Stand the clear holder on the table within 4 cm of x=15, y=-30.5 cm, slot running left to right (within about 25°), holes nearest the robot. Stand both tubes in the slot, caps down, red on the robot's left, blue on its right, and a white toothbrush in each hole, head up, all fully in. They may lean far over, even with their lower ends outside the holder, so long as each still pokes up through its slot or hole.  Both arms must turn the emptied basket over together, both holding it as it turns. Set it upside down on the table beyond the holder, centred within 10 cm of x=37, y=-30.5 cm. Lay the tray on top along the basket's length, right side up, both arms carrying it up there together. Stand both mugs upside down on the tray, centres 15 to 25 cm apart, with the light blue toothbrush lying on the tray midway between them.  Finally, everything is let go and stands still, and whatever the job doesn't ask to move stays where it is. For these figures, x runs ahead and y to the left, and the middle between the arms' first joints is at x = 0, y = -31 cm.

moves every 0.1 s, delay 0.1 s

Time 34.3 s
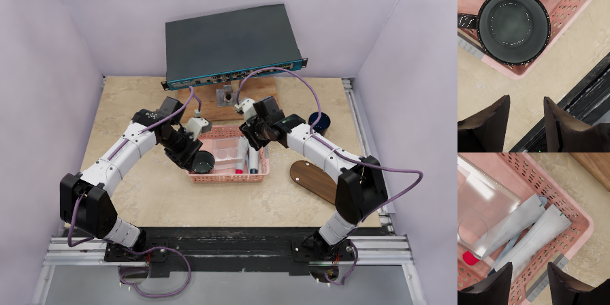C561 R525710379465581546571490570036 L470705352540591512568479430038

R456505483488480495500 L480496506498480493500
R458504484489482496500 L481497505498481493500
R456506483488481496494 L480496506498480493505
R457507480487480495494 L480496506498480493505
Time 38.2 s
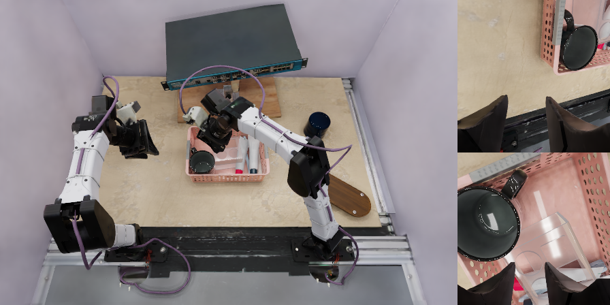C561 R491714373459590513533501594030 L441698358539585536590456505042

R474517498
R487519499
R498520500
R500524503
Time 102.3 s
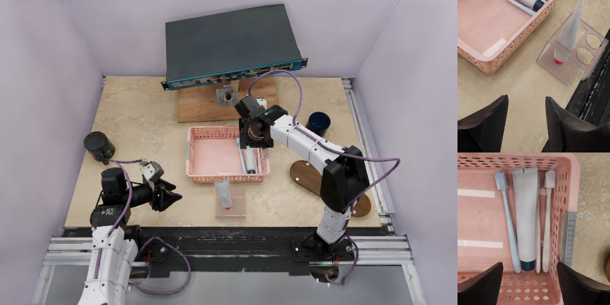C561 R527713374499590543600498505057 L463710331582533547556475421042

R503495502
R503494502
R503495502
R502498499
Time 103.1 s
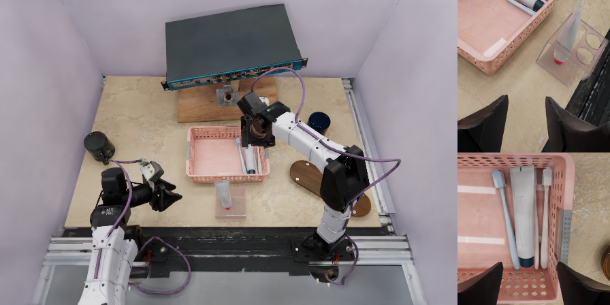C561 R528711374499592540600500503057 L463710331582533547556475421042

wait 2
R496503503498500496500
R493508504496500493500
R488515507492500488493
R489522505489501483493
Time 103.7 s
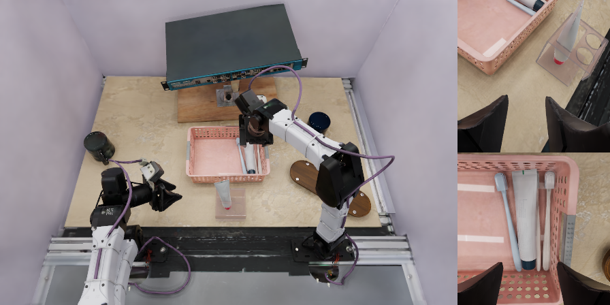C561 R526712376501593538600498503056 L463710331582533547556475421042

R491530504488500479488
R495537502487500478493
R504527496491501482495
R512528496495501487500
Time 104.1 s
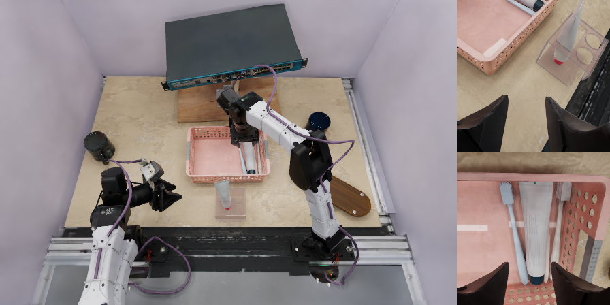C561 R520723381514595527599484505044 L463710331582533547556475421042

R518527496498501491500
R517528501500500494500
R515532504501500495500
R512529509502500496500
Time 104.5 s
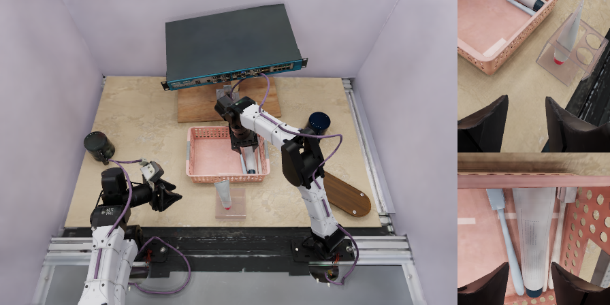C561 R522731380520596522597478506044 L463710331582533547556475421042

R512530511502500496500
R511524507502499496500
R510518503501499496500
R509510500501499496500
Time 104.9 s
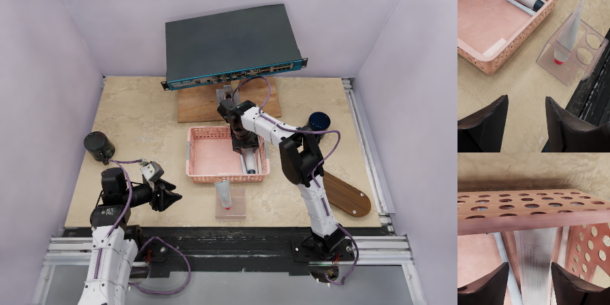C561 R524737383519595523598479505044 L463710331582533547556475421042

R507506500501499496500
R508505499500499495500
R508505498500499495500
R508505498500500496476
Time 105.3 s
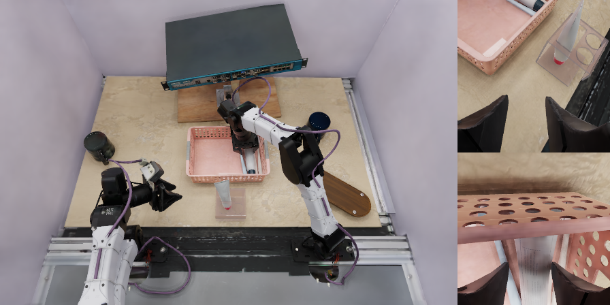C561 R524738383520595524598479505044 L463710331582533547556475421042

R507505497500500496476
R504503498500500498483
R503503497499500498492
R503503497499500498493
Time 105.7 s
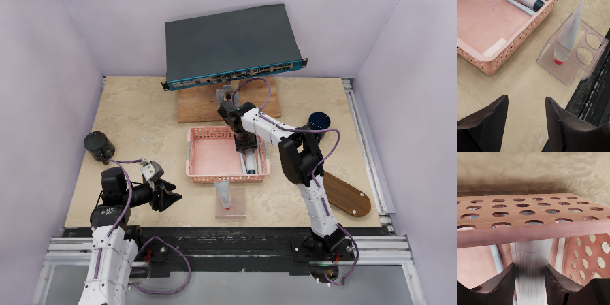C561 R525738383521595524597477506028 L463710331582533547556475421042

R503503497499500498493
R503503497499500498504
R503503497
R503503497
R503503497
R503503497
R502491499
R501480500500500499500
R500459500505500499500
R499440500510500501500
R497419501517500503500
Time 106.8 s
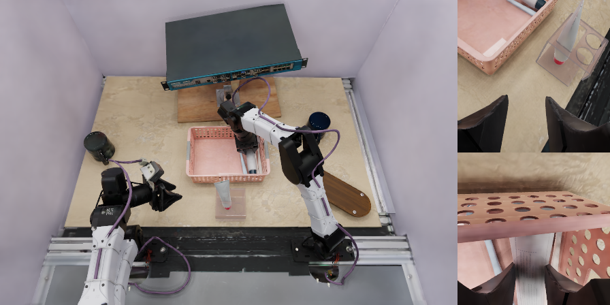C561 R526737383524594524596474506027 L463710331582533547556475421042

R495423504517500505500
R492411503520500507500
R492417497521497510500
R494420492523494512500
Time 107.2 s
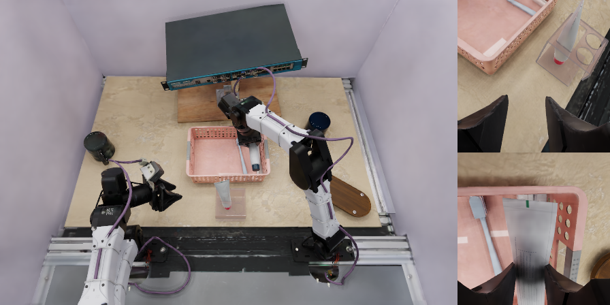C561 R527722383524590535596473504027 L463710331582533547556475421042

R494424488525490515500
R494430488526487518500
R490439490526484519500
R487446492525483520500
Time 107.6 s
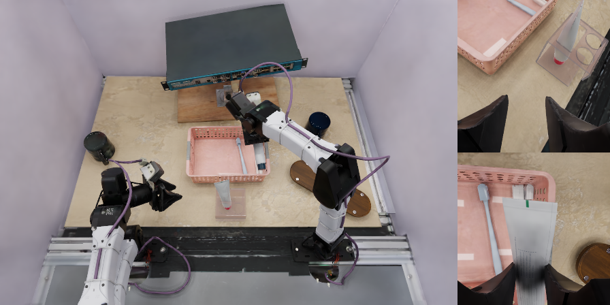C561 R530706377514585551598480507027 L463710331582533547556475421042

R482449489525482520500
R477448487525480522500
R473448482525479523500
R470448479526478524500
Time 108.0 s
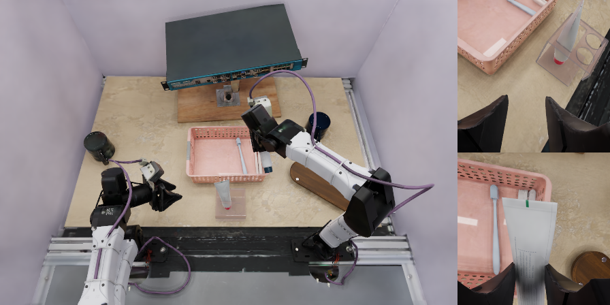C561 R532699370498575566598487518027 L463710331582533547556475421042

R469449475526478524500
R468450473526478525500
R466450471525478525500
R466450470525479525500
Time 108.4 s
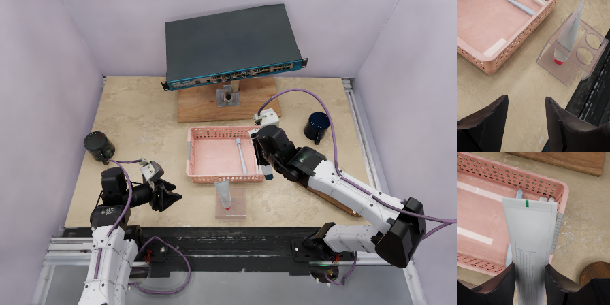C561 R530694360477560576594495533027 L463710331582533547556475421042

R463451469525479525500
R461452468525479525500
R457454470525480526500
R454455472526481526500
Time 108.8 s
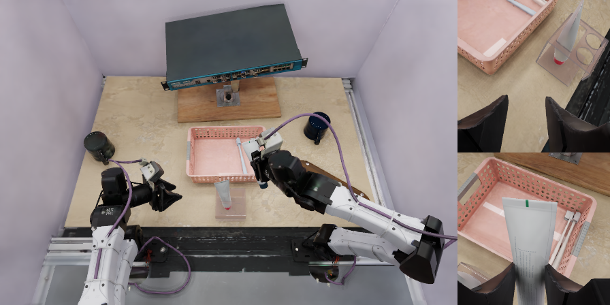C561 R524692349455543578586500550027 L463710331582533547556475421042

R454461479524484525500
R457464485521486524500
R462463490518489524500
R466462493516491523500
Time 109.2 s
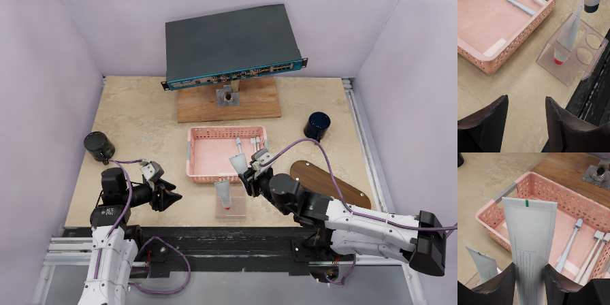C561 R514695342439527575577499563027 L463710331582533547556475421042

R472459494513493521500
R478461495511494519500
R483464496509495517500
R486470496507495515500
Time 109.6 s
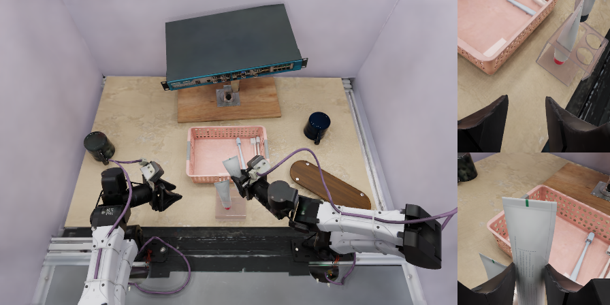C561 R509696341435517574575499566027 L463710331582533547556475421042

R486473495506495514500
R486474495505495513500
R486478494505495512500
R487481494504495511500
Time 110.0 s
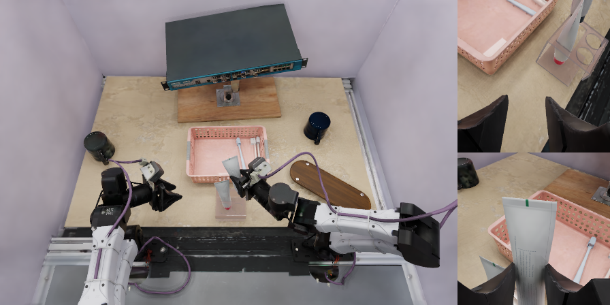C561 R508696341434513575575500566027 L463710331582533547556475421042

R488481494504494510500
R488481493503494509500
R489481493503494508500
R489481493503494507500
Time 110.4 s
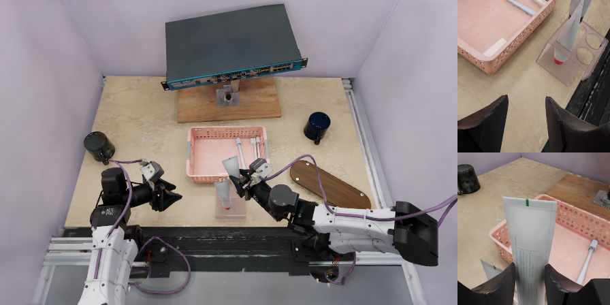C561 R508696341434509575575502566027 L463710331582533547556475421042

R489481493502494507500
R489481493502494507500
R489481494502495506500
R490482494502495506500
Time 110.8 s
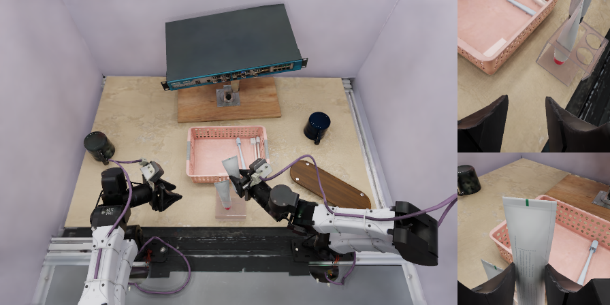C561 R508696341434509574575502566027 L463710331582533547556475421042

R492483496502496506500
R494483499502498506500
R496486501502499505500
R498488501501500503500
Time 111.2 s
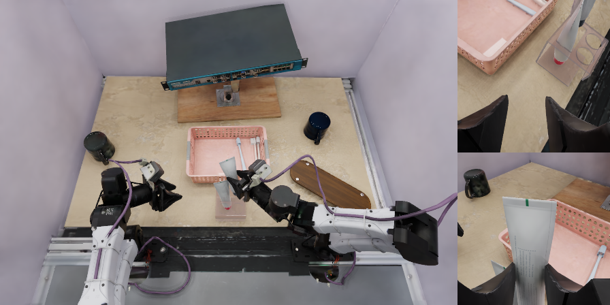C561 R506694339431506572572503569027 L463710331582533547556475421042

R499491502
R500494502
R501497501
R502501501
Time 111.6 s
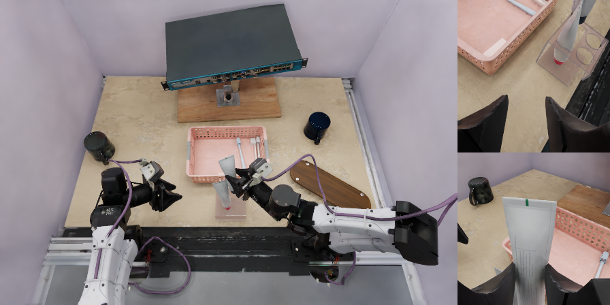C561 R505691339430503571571505570027 L463710331582533547556475421042

R502502501
R502502501
R502502501
R501502501
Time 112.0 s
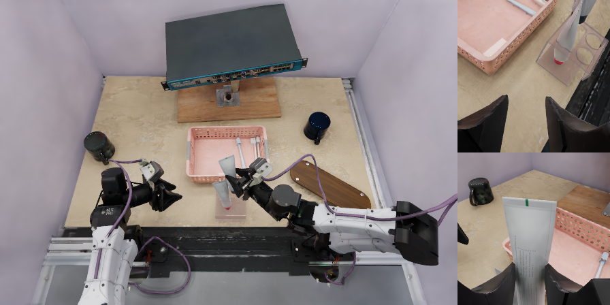C561 R505691339430503571571505570027 L463710331582533547556475421042

R501502500
hold
hold
hold
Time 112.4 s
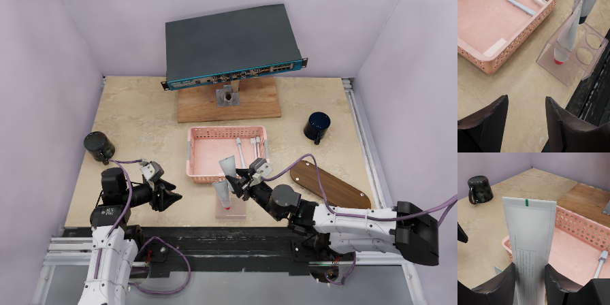C561 R505691339430504571571504570027 L463710331582533547556475421042

hold
R502506498499500502500
R504512496498500503500
R505519495498500503500
R507527494498500503500
R507532492
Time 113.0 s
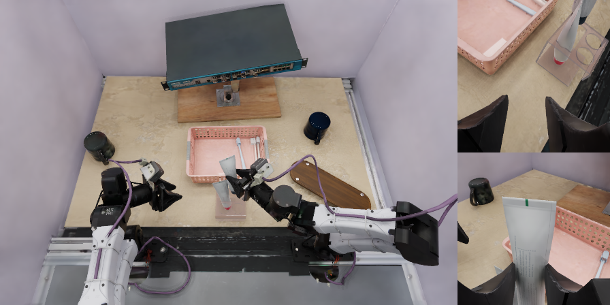C561 R506692339430503571571506570027 L463710331582533547556475421042

R505533491
R506538489
R509550488
R512560487497501496500
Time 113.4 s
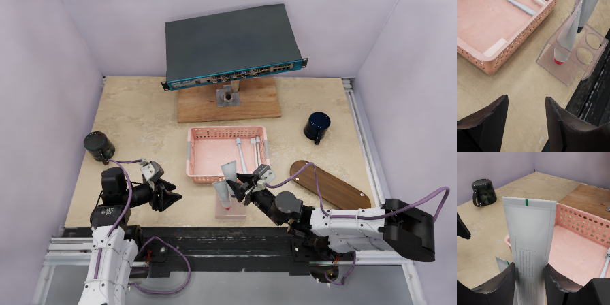C561 R506698337429500571570508571027 L463710331582533547556475421042

R513551489
R514557487496500494500
R515559487495499491500
R512523493
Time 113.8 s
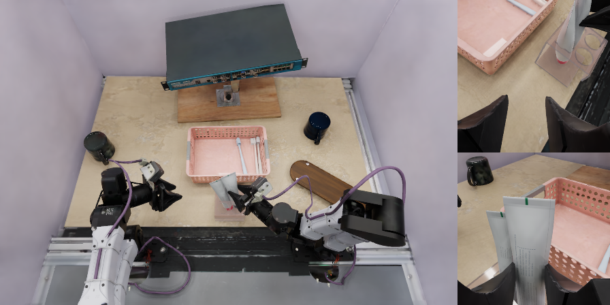C561 R507713334429504571571506571027 L463710331582533547556475421042

R509507496499501504500
R510507496
R510508496
R510508496499501499526
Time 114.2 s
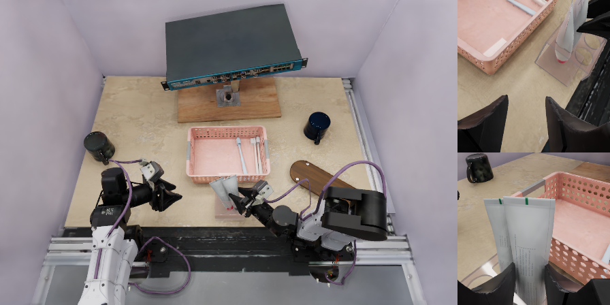C561 R508715334429503571571507570027 L463710331582533547556475421042

R510509496499501499526
R508508497499501499520
R506509499
R504507500
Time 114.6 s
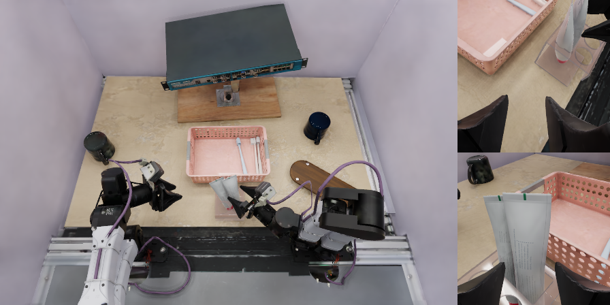C561 R509715333429502571571508570052 L463710331582533547556475421042

R502504500
R501505499
R500504499
R500504499
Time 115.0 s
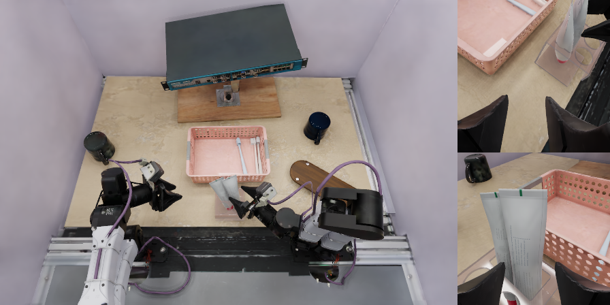C561 R510716333430502571571508570052 L463710331582533547556475421042

R509499491498499497500
R517495483496499495500
R528490479492501493500
R536492481489503489500
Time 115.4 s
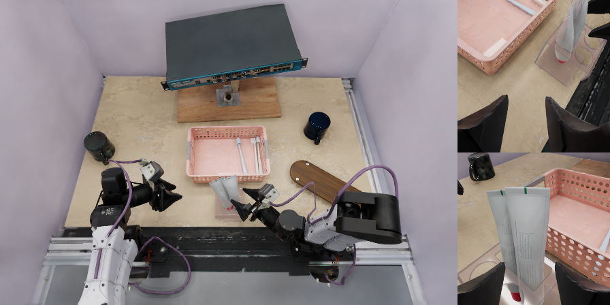C561 R512712329428501570569511571052 L463710331582533547556475421042

R540511501483507479500
R541522517479510472500
R533521519481509473500
R536511526479510477500
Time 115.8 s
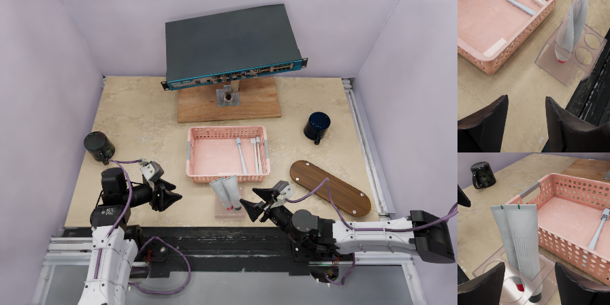C561 R520705329433508573574516566052 L463710331582533547556475421042

R534509525477508479500
R524512516480504482500
R519508515479503485500
R515504516478503488500
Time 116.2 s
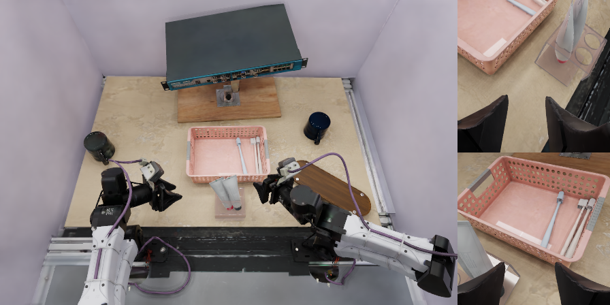C561 R531705340448530580585514551052 L463710331582533547556475421042

R513498525476506489500
R511493530477509491500
R503496528477508491495
R500499527477508492495
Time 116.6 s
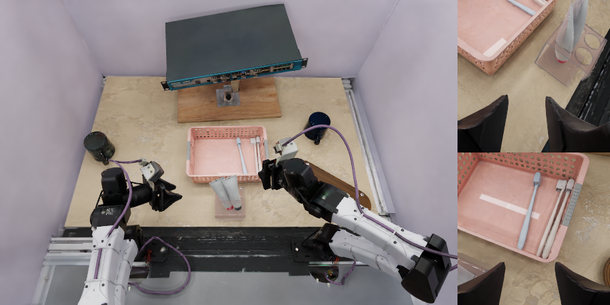C561 R535706349462554575592512538052 L463710331582533547556475421042

R498500528477509492492
R498498530479511493495
R495500530479512492493
R495502527479512492500
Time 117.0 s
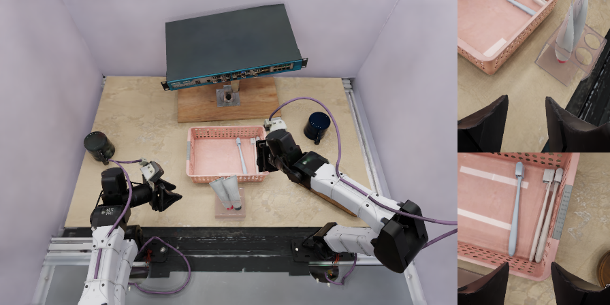C561 R534708360476572565596509526043 L463710331582533547556475421042

R498501517484510494500
R501501513486510495500
R503500509488509495500
R502498513489509495500
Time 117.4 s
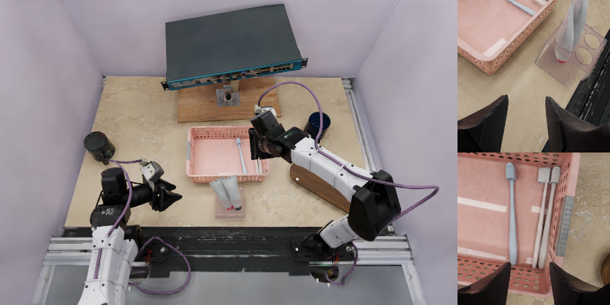C561 R530710367486583554599506516040 L463710331582533547556475421042

R502498513490508495500
R505498509492507495500
R506496507493506496494
R507496507494506496494
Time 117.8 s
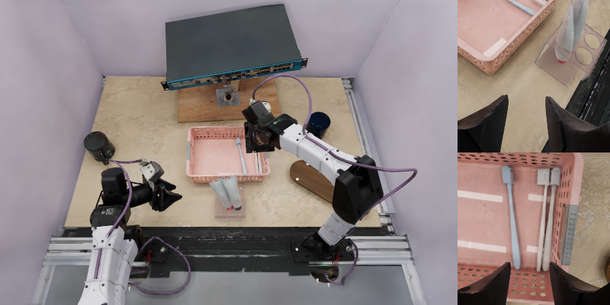C561 R528712371492588547599504510039 L463710331582533547556475421042

R506495508495506496500
R506495509495506496500
R506496507495505496500
R507495505497504497500
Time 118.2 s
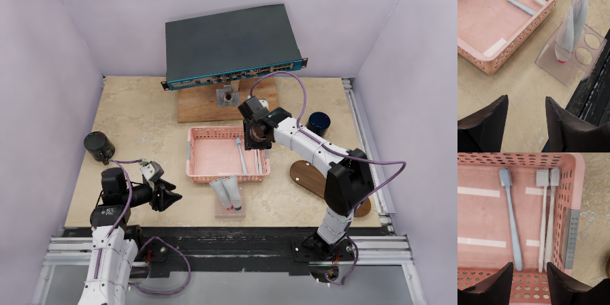C561 R527713373495590543600502507035 L463710331582533547556475421042

R509494503498504497500
R510493501499503498500
R509492502499503498500
R508492503500503498500
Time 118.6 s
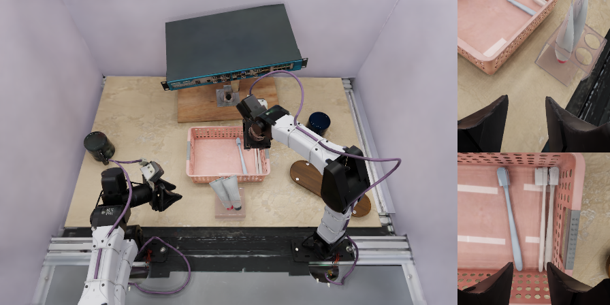C561 R527713373497591541600501506035 L463710331582533547556475421042

R508492503500503498500
R507493503
R505496501
R503499500
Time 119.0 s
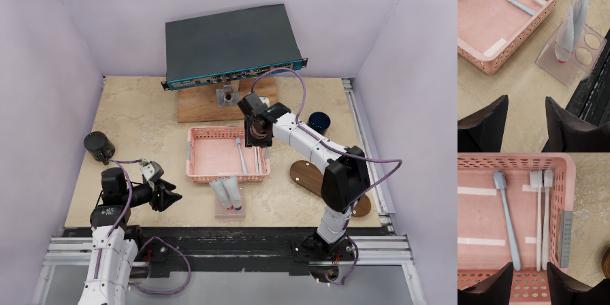C561 R528711374499591541600500503035 L463710331582533547556475421042

hold
hold
hold
hold
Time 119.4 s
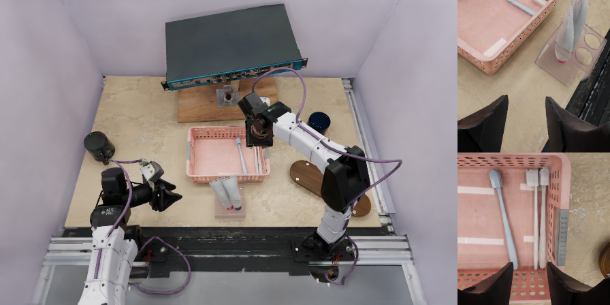C561 R529711374500592540600499503035 L463710331582533547556475421042

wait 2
R499504502497500498495
R498509503494500496495
R498517505488501491488
R500525503483502488491
R503534502482502486486
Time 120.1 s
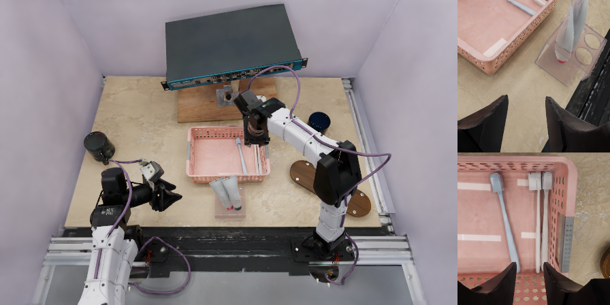C561 R527714377504593536600495503025 L463710331582533547556475421042

R508540499482502486491
R514544497486502489494
R515543499491501493500
R514538500496501497500
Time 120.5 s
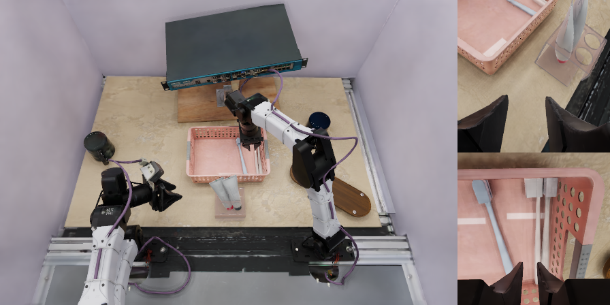C561 R527726380515597521599484502013 L463710331582533547556475421042

R511536501
R507528500
R504519499
R503511497499497499500
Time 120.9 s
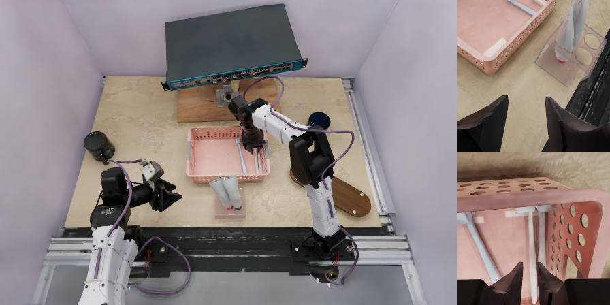C561 R530734381516597519599483500013 L463710331582533547556475421042

R504508495498497498500
R505508493497498498500
R505508493497498498500
R505507493497498498500
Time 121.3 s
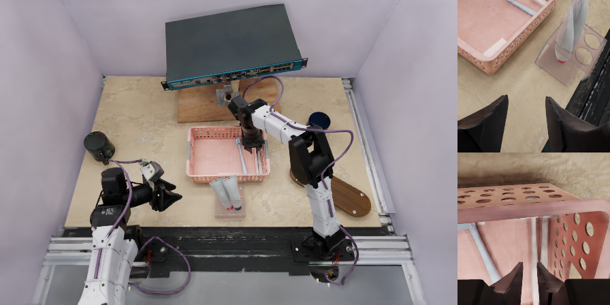C561 R530735382516597520599484501013 L463710331582533547556475421042

R503505494
R501502498
hold
R500502499
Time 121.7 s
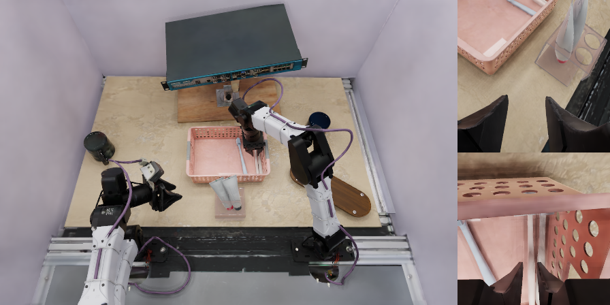C561 R531737380517597518598482503013 L463710331582533547556475421042

R500505499
R501507499
R501507499
R500507500
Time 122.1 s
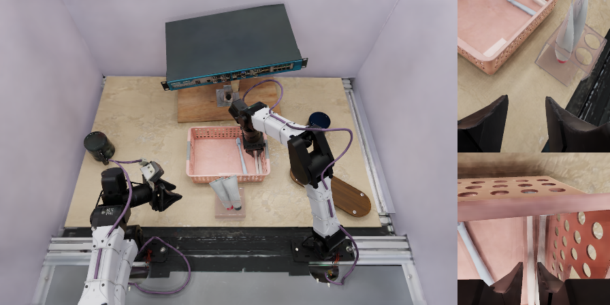C561 R531738380517597518598482503013 L463710331582533547556475421042

R500507500
R500508500
R500508500
R501508500
